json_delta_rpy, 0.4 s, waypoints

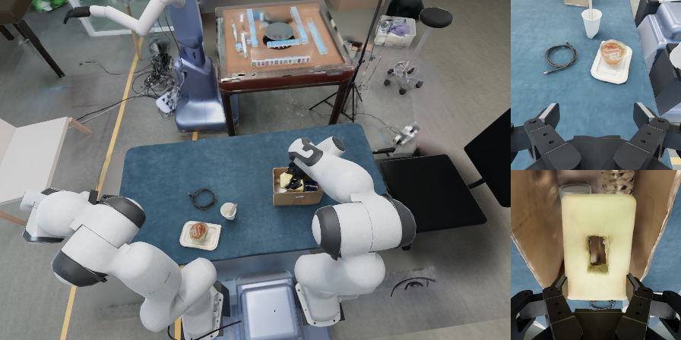R 446 -184 175, 6 51 -86, -99 13 1, 62. L 340 527 221, 1 -71 -71, -100 -3 1, 85. Camera -101 -3 1233, 50 -3 -86, -11 -99 -3

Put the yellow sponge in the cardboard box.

{"right": {"position": {"x": 6.4, "y": 3.3, "z": -22.0}, "rotation": {"roll": -0.4, "pitch": -0.7, "yaw": 1.9}}, "left": {"position": {"x": 0.6, "y": 0.8, "z": 0.3}, "rotation": {"roll": -0.3, "pitch": 0.0, "yaw": 0.0}}}
